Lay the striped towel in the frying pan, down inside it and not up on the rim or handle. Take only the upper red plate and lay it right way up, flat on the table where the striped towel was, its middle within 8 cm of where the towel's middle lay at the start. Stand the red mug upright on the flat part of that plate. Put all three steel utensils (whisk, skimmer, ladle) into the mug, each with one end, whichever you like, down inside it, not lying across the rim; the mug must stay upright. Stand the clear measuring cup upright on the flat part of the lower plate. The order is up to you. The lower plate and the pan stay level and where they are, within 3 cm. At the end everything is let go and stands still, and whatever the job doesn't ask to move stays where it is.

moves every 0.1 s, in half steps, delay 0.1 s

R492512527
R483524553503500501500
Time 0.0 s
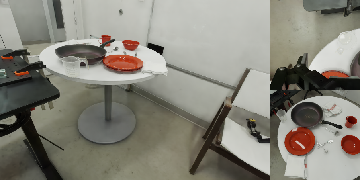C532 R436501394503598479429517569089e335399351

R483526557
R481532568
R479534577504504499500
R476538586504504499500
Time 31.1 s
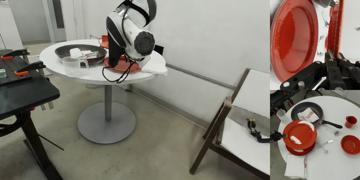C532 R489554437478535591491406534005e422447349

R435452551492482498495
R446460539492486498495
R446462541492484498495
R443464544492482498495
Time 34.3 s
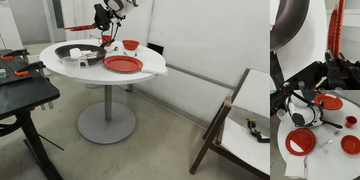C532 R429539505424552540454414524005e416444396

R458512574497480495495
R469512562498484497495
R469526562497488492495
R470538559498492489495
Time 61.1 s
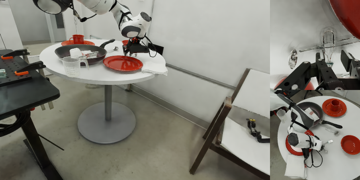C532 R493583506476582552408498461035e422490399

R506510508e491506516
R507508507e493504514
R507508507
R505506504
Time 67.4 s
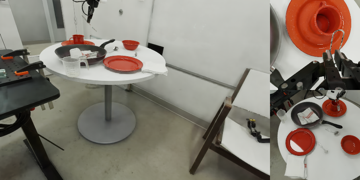C532 R413536531465591520480471594013e393431415

R392466515472542523490
R392466515472542526490
R391466513472542526490
R392468515472542526490
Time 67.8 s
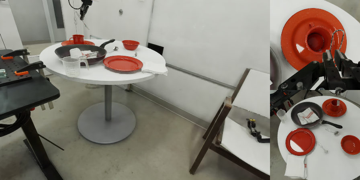C532 R399533535459589519505481598013e389430418

R392468515471542525490
R407490509475536520490e471494515
R421510505478528517490
R445530496485516513490
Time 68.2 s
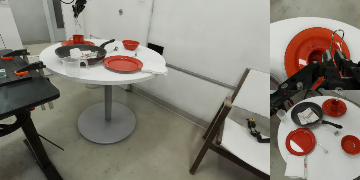C532 R388531539453587519526493596013e386430420

R459546494490510509490
R472556495493506507490
R474560498496504505490
R474560501
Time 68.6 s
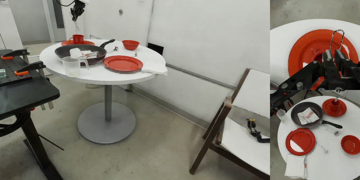C532 R385538538452586517531499595013e385432422

R472560502
R474558501
R477558501
R477540501
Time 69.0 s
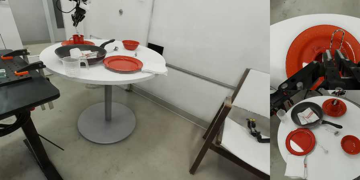C532 R386547537452586517533500594013e387436424

R478536503
R478530503
R479528505
R477522506
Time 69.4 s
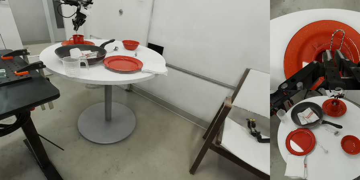C532 R387554537452586517534500594013e388439425

R476520507
R477516508
R477516508
R478516510
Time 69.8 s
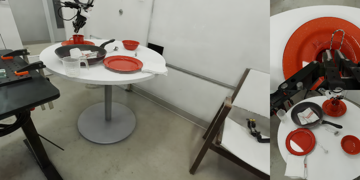C532 R387557536452586517534500594013e388440426

R478516510
R478514510
R476508511
R475502510
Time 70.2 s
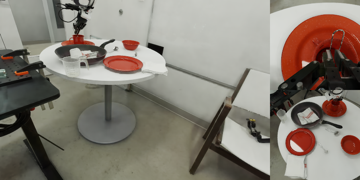C532 R388560536452586517534500594013e389442427

R475500510
R475498510
R475498510
R477498508
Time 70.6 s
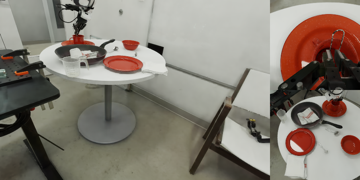C532 R387560536452586517533500594013e389442427

R483498507
R492498503
hold
hold
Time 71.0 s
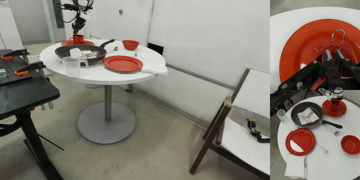C532 R384560537451585517532499595013e389443428

hold
hold
hold
hold
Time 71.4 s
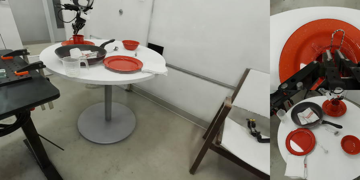C532 R385560538451585517532499595013e389443427

R498500497
R496500498
R496500498
R498500497
hold
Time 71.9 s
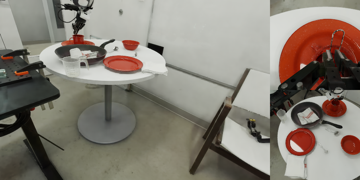C532 R385560538451585517532499595013e389443427

hold
R499498496497500499518
R501498497497500499518
R499498498500500500518
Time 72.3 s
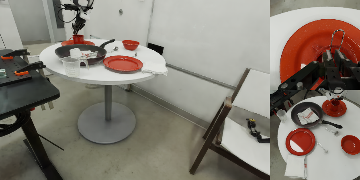C532 R384560537450585517532500595017e389443427

R500496500500500500509
R508462497
R514426495
R529386490503494498500
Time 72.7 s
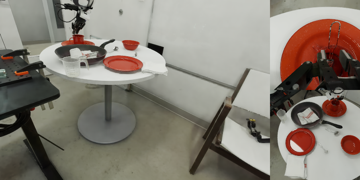C532 R385559537450585516532500595031e389442427

R542358484507490496500
R558374478515478490500
R564402474522468485500
R562446470528460484474
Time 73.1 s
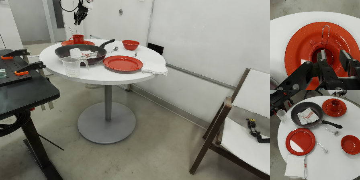C532 R392541537452586517527496596031e389435422

R555478470530454484474
R546500471530452484477
R542510476531452482486
R541512482533454480500
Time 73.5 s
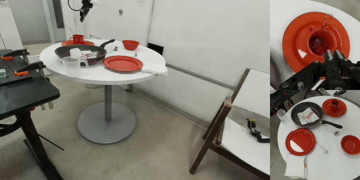C532 R401536533455587519506481598006e391432418

R542512486535454481500
R543512488535454481500
R544514490535454481500
R545514491535454481496
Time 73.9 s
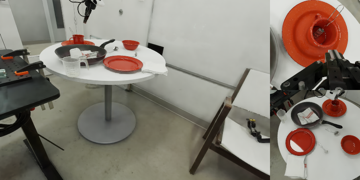C532 R408537531457588522482468593004e394432415

R545516491537454480514
R544518494537456480500
R544520494537456480500
R544520494535454481492
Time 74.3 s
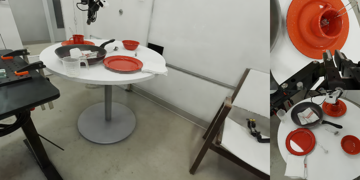C532 R416539529459587527459456580015e398432411

R544520494535454481486
R545518496537454480489
R547518498537456480500
R547518498537456480500
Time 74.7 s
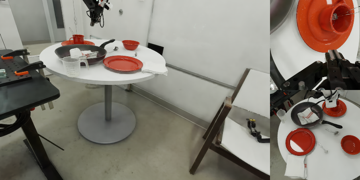C532 R423541527460586531439450562004e403434408

R547518498537456480500
R547518498537454480500
R548518499537454480496
R550516503537456480514e534532482
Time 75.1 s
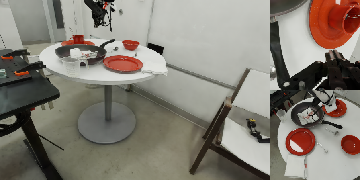C532 R429543524460585535424448538004e407437404

R552516506539456479500e532536483
R552516506539456479500
R552516509540456480492
R553516508540456480486
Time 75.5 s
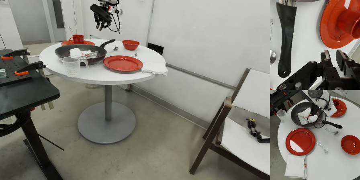C532 R436545522459582539414451512017e412441401

R552516506538454482489
R551516504538454482500
R551514504537454483500
R550514503537454483500
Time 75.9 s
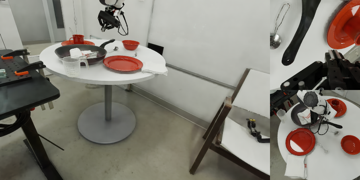C532 R444547521457579543410459486004e417447398

R550514503537454483500
R550514503537454483496
R551514504538454482514
R549516505538454482500
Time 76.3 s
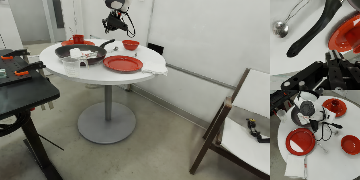C532 R451548519454577545413471460003e421454395

R549518505538454482500
R549530505537454483492
R551540507537454483486
R541562511532464486490
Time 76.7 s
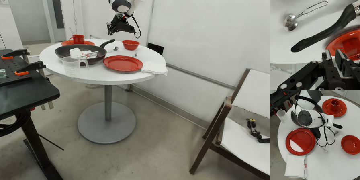C532 R457551517450574545423486438011e423463395

R529576519525474490500
R517580525519482492500
R511572527516488494500
R510556525513490494500
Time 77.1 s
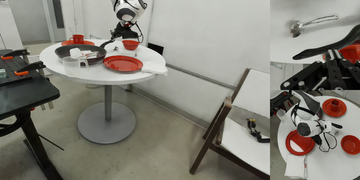C532 R461560516447571546430494429004e423474398

R509544520508492494495
R508534516508494494514
R507530514506494494500
R505528514506496494500
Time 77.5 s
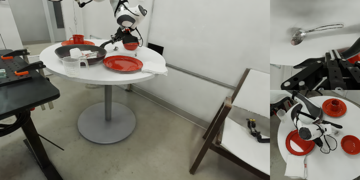C532 R462566517446570547431496427007e422480401

R503528512506496494493
R503528512506496494485
R503530512506494494488e483520528
R503524512506494494500e483516528
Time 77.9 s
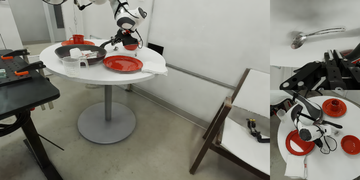C532 R462569517446570547431496427006e422483402

R502516513506496494500
R501508516506496494500
R502504513505496497500
R503504512507496496496
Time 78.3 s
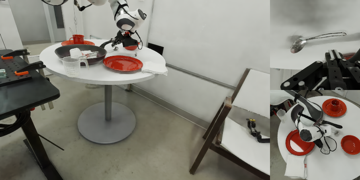C532 R462571518447571546432497427004e421484404

R502504511505496497514
R499504510505498497500
R500504507
R501504504502500499493
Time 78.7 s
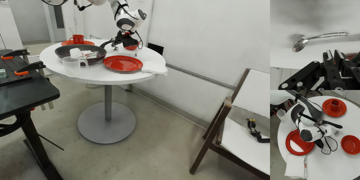C532 R462571519447570547433499426015e420484405

R502502503502500499486
R503502501500500500490
hold
hold
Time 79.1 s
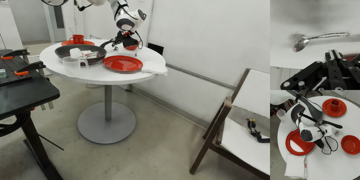C532 R463572519447570547433500426004e420485406

hold
hold
hold
hold
R487514506
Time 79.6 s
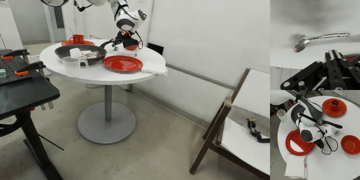C532 R463572519447570547433500426004e419485406

R480530513
R470540520
R469548526e488516515
R470540527
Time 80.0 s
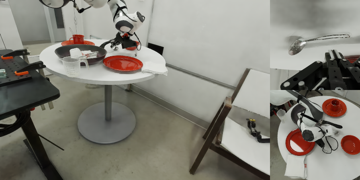C532 R459575520445570546434498425004e418487407

R474530530502504496496e494498509
R482522524502504496514
R490518514502504496500
R497520507
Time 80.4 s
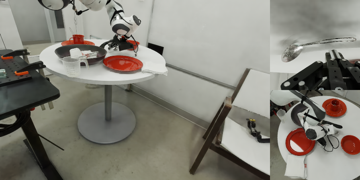C532 R454580524446570546434498425008e417489410

R501520502502502496492
R501520502502502496486
R502516503502502496490
R503512505
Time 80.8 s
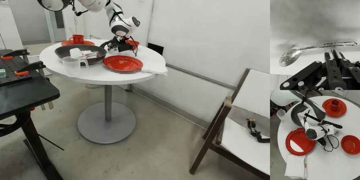C532 R454582524446570546434498425005e416489410

R505510504
R519508497
R532506490e492510510
R539506486502508499495e498502501
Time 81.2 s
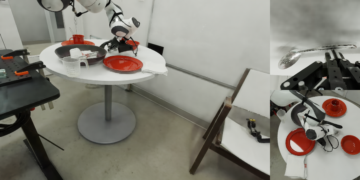C532 R454583523446570547434499425004e416490410

R539504483502512499514
R537504480499520498500
R536504478498528497500
R526504478496524498493
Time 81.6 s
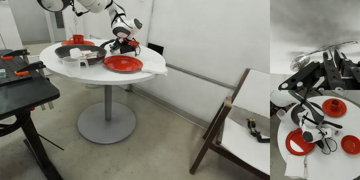C532 R461583523450569552428500430015e417490409

R517504472494524499485
R512506471493524500488
R510506472493524500500
R507504471493524500500
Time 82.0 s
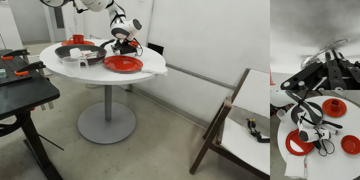C532 R465583522456569558421502439004e419486406

R506504469493524500500
R506504469494524502500
R502504470494518502496
R497504473494512502514
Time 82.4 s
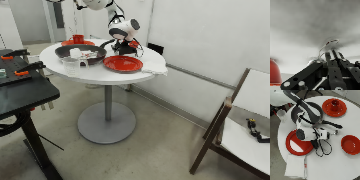C532 R468583521462569562415501447004e421483403

R492504477494506502500
R490504482493506500500
R489504483493504500493
R489504483493504500486
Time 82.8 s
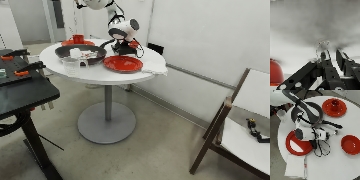C532 R468583520464569563414501449017e422481401

R487504485496502501488
R486504486
R485504488
R486504493
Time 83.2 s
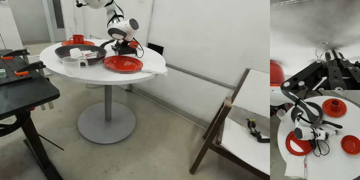C532 R469583518465570563413501451004e423480400

R488504496
R492504498
R496504501
R498504501
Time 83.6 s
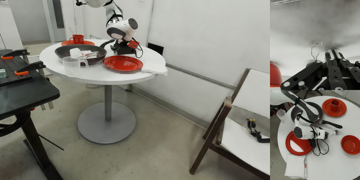C532 R467583517465570562413500451004e423478399

R499504503
R499504503
R499504503
R499504503
R499504503
R499504503
R499504503
R499504503
R502488503493502497496
R505474504489504495514
R518466509482504491533
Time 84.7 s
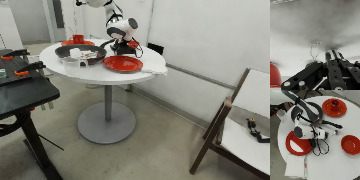C532 R467583517465571561413499451003e423478400

R534460511476506485532
R533460509479506487523
R538470513485504488515
R538482510489504491507
